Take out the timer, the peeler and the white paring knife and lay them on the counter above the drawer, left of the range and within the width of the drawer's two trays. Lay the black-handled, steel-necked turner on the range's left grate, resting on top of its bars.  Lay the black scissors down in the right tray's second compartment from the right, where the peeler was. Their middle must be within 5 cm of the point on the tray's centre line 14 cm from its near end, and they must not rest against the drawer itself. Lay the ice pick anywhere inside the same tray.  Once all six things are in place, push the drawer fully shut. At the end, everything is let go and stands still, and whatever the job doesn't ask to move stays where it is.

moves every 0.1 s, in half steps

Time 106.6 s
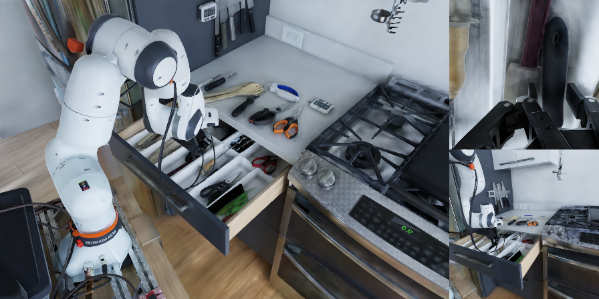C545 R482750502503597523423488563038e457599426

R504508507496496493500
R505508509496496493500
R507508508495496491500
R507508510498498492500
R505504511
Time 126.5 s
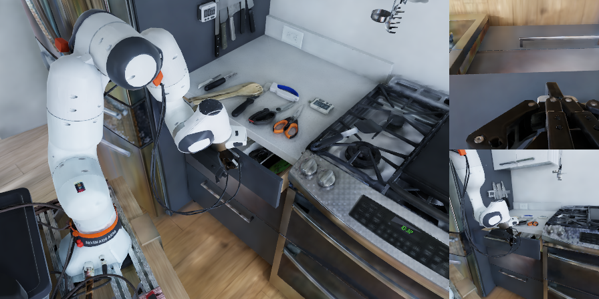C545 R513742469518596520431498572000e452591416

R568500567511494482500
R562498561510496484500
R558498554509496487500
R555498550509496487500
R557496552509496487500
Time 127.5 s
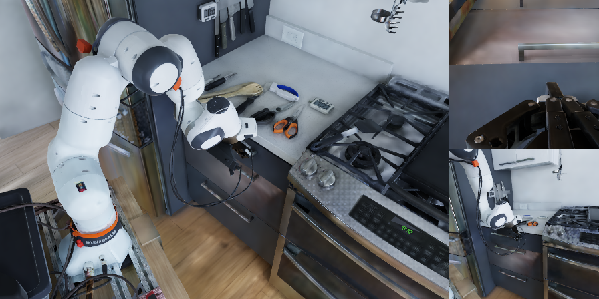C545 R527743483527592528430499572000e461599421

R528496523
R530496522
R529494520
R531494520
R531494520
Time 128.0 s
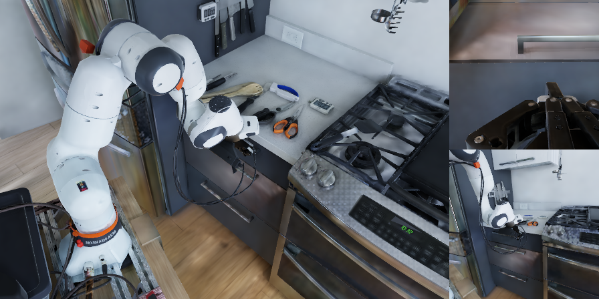C545 R530743486529591529430500571000e461600423

R526494515
R526494515
R526494515
R522494512
R519494509
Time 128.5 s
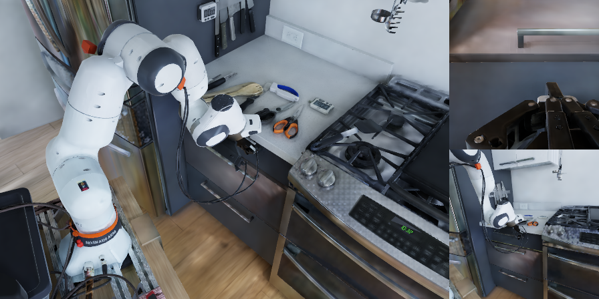C545 R532743488529591529429500571000e462601424

R516494506
R516492506
R516492506
R514490506
R514490506
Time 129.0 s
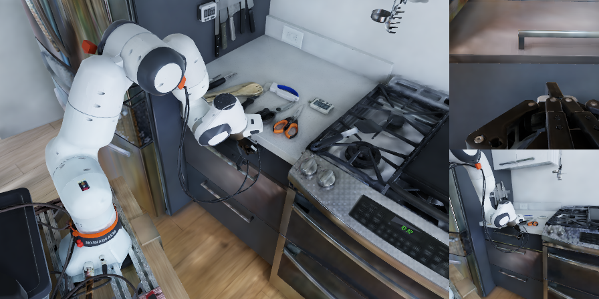C545 R532743488527592528428500570000e462601425

R514490506
R512488507
R512488507
R512488507
R512488507
R512488507
R512488507
R500488492503502497514
R485488477503502497506
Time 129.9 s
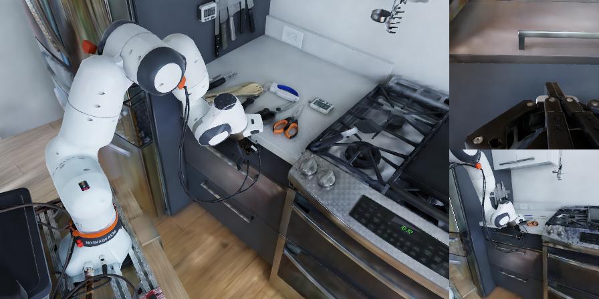C545 R532744488527592528428500570007e462601424

R469484461503502497512
R455478447
R436456432499502502527
R419436420492500509522
R408402411487500512540
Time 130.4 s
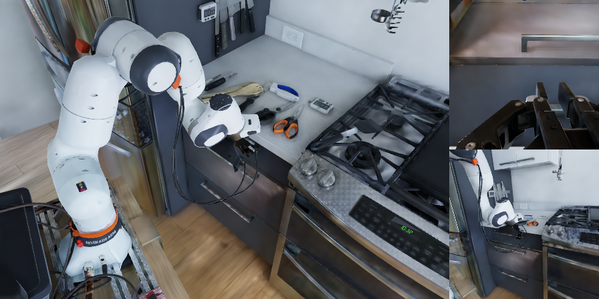C545 R529739484527592528429500570026e458597420

R399378407482500518537
R401374407482502518540
R404382410482502518534
R414414424485504513530
R426446435488504510520
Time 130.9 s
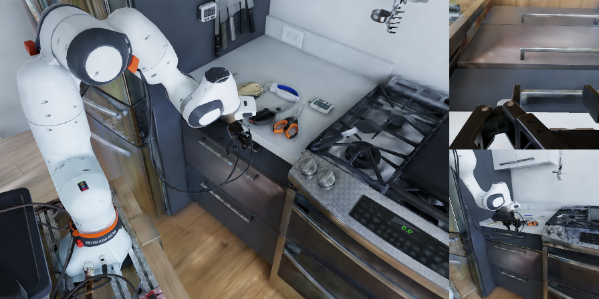C545 R520717475520596521428500569074e437584407

R440480447492504507511
R452502458493502506500
R460512464493502506500
R465516469495502506500
R469514472495502506500
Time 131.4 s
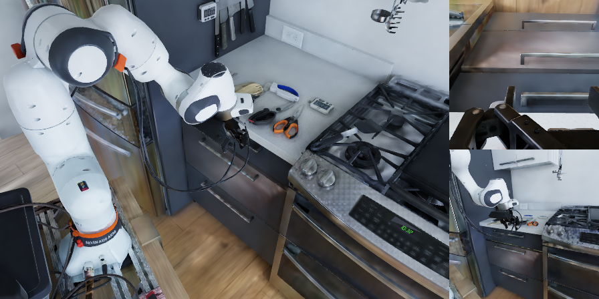C545 R517714472519596519428500570080e432582404

R469514472495502506500
R472510477
R480502483
R489498491
R497496497
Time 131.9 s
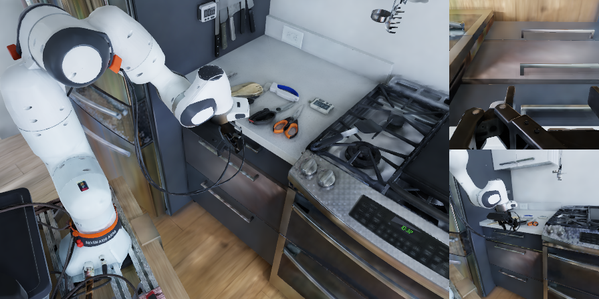C545 R513716468517597517429500570080e430582403

hold
R503500503
R503502503
R503502503
R503502503
R503502503
R503502503
R503502503
R503502503
R503502503
R503502503
R503502503
R503502503
R501504504
R501502502
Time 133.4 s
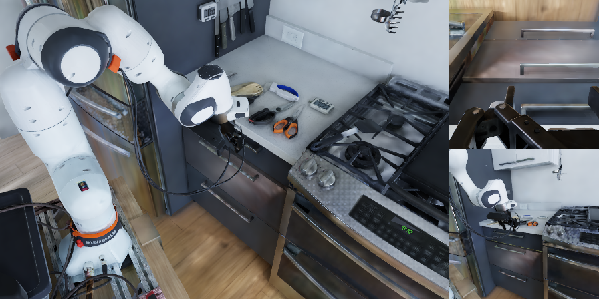C545 R513715469517597517429500570080e430582403

hold
hold
hold
hold
hold
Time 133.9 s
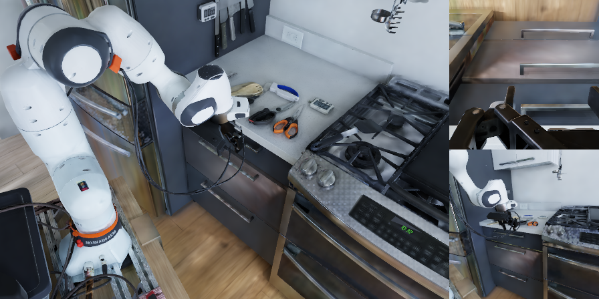C545 R513716469517597517429500570080e430582403

done
